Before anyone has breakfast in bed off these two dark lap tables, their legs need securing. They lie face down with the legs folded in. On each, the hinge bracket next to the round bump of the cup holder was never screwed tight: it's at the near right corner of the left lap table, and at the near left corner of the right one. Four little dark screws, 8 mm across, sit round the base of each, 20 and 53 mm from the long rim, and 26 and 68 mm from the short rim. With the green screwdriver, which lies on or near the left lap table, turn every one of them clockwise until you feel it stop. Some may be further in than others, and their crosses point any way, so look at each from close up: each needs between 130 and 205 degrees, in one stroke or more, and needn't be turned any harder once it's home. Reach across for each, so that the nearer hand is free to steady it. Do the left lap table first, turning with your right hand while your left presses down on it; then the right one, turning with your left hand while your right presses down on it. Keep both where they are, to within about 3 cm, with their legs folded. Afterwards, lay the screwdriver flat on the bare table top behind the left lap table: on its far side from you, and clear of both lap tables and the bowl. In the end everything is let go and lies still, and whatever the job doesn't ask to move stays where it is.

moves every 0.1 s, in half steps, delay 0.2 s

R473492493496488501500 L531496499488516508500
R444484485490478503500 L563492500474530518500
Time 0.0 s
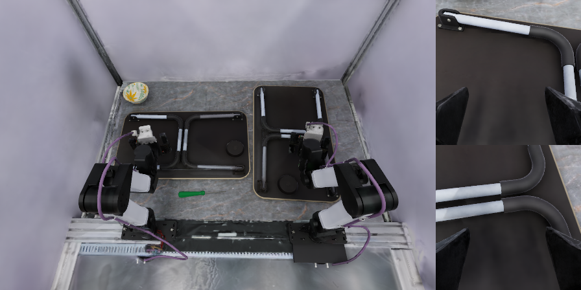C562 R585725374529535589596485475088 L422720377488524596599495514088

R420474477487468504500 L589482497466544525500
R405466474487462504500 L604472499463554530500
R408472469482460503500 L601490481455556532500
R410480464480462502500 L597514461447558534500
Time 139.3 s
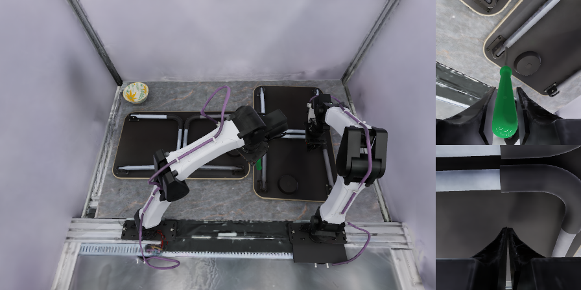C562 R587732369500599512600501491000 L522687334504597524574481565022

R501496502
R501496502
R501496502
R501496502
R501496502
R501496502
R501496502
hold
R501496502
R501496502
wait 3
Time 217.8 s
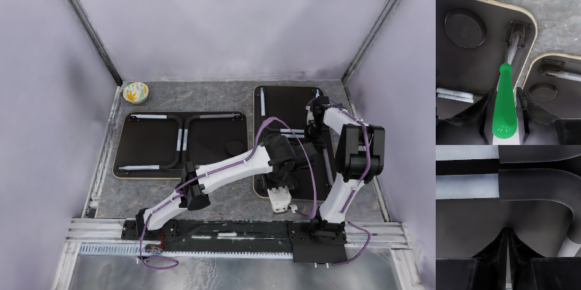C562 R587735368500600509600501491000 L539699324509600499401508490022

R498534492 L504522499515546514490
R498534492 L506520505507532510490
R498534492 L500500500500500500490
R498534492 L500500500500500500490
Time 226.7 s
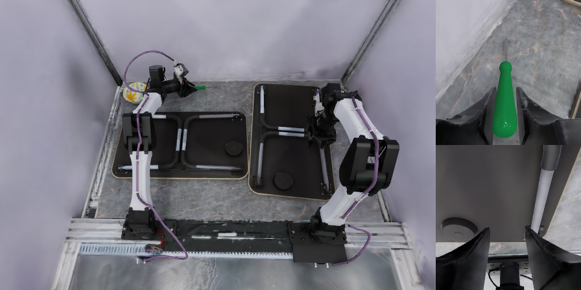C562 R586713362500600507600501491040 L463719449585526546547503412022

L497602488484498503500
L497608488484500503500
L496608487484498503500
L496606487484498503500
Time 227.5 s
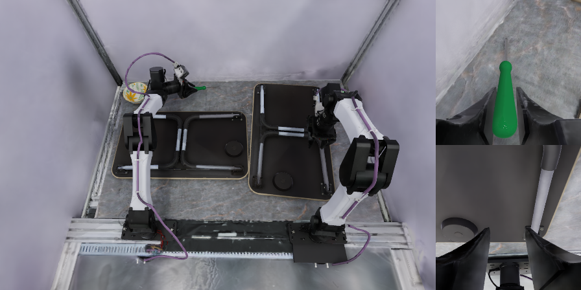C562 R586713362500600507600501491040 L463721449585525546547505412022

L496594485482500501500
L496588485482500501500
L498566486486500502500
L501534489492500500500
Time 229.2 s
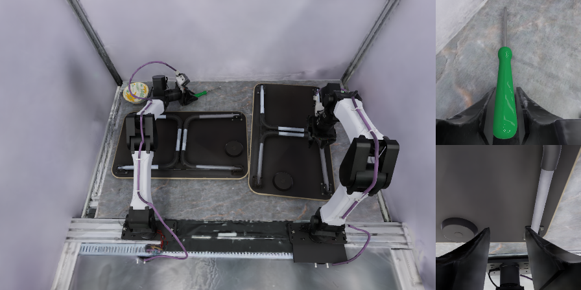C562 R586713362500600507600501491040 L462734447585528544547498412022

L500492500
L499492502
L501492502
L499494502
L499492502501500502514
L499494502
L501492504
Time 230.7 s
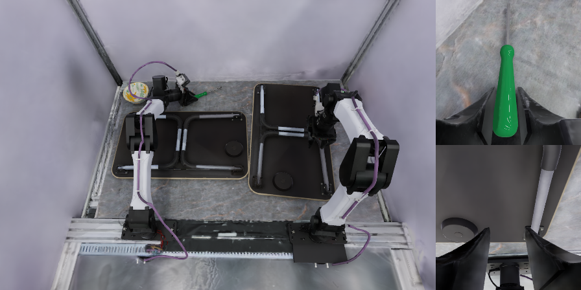C562 R586713362500600507600501491040 L462735447585530544547496412025

L499492504504500499509
L501492504
L503492503
L501494502
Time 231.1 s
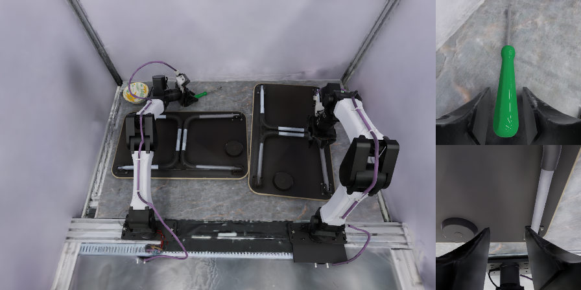C562 R586713362500600507600501491040 L462734447585530544547497412036

L501496502
L500478500
L502458499
L501442498
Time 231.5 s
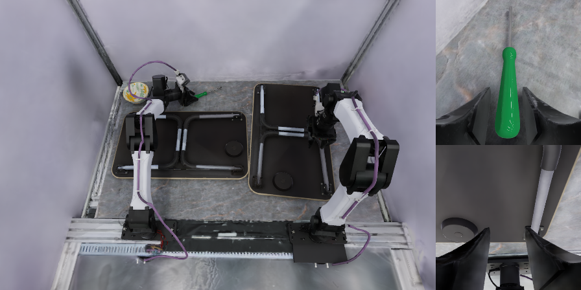C562 R586713362500600507600501491040 L462734447585529545547498412036

L501432496
L498436486492494502500
L495448474487488504500
L490464453481476506500
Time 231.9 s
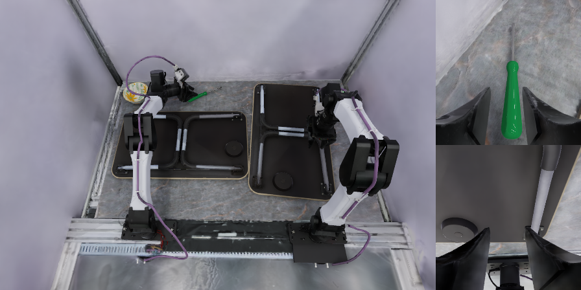C562 R586713362500600507600501491040 L462724449585527546547502412036

L484484438473466508500
L482494430474458510500
L484490438479454512500
L485488440479452514500
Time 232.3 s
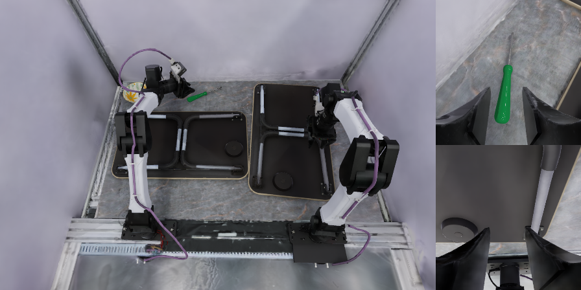C562 R586713362500600507600501491040 L459713442578532554557500418036

L481488443481452514500
L477490444479450514500
L472498439477450513500
L469506436475448514500
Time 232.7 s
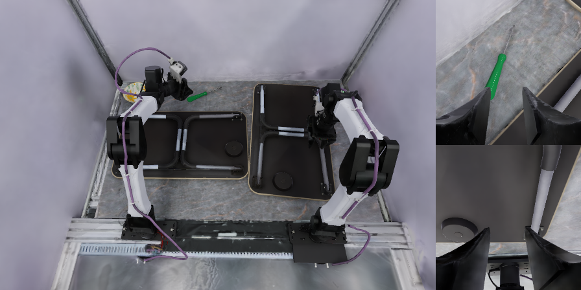C562 R586713362500600507600501491040 L458704432564539566572500431036

L469514430470448513500
L476532447472460510500
L482548466475474507500
L484566482476484505500
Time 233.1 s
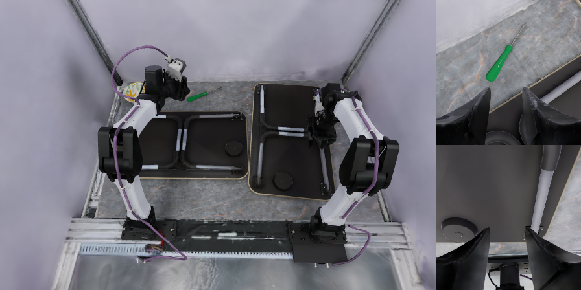C562 R586713362500600507600501491040 L456694424546544577585502448036

L487580483476490505500
L491576484478494504500
L494572485480496504500
L497564488482498503500
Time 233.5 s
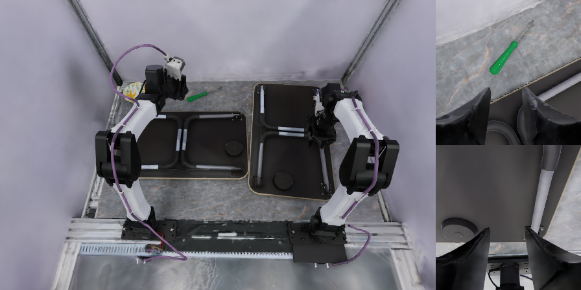C562 R586713362500600507600501491040 L454692422540546579589502454036

L500550494488498501500
L501538498492500500500
L502526499
L503508503
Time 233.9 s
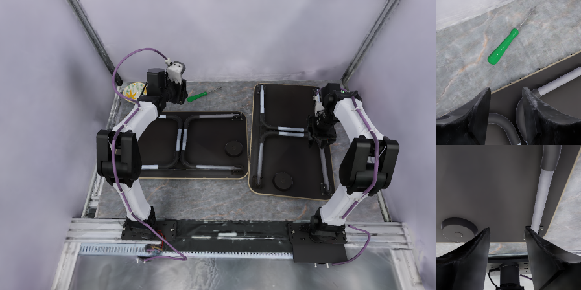C562 R586713362500600507600501491040 L453698420537552577590500456036

L503494503
L503490503
L503490503
L503490503
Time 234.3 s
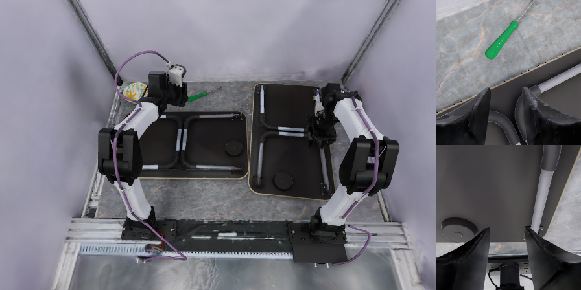C562 R586713362500600507600501491040 L453702420537554575590499456036

L503490503
L503490503
L503490503
L503490503
L503490503
L503490503
L503490503
L503490503
L503490503
L501492504
L501492504
L501492502
L499494502
L498496501
L498496501
hold
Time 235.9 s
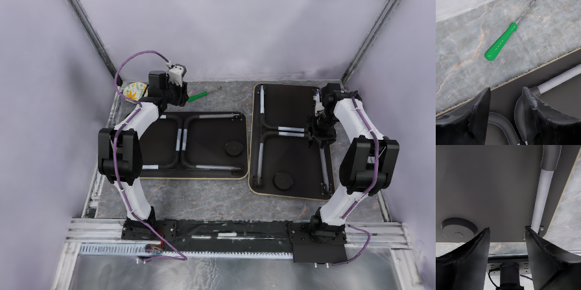C562 R586713362500600507600501491040 L453701420538553576590499456036

hold
hold
hold
hold
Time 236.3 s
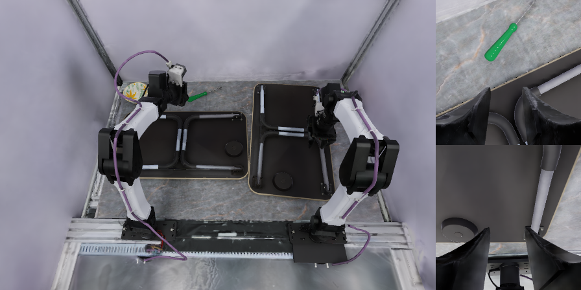C562 R586713362500600507600501491040 L453701420538553576590499456036

hold
hold
hold
hold
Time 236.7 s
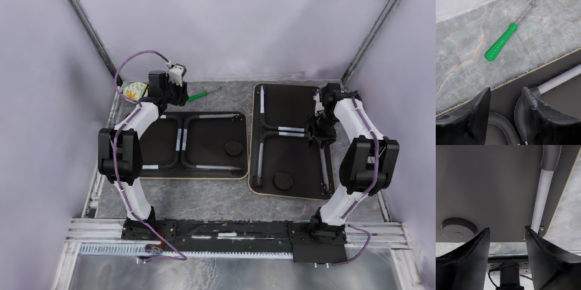C562 R586713362500600507600501491040 L453701420538553576590499456036

hold
hold
hold
hold
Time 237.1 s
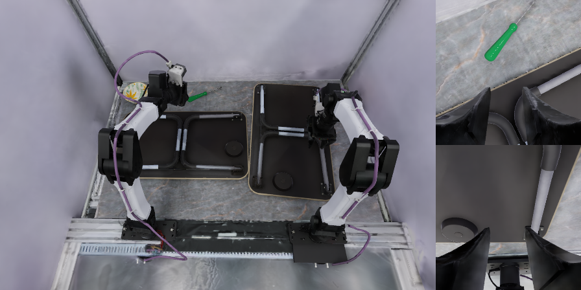C562 R586713362500600507600501491040 L453701420538553576590499456036

done
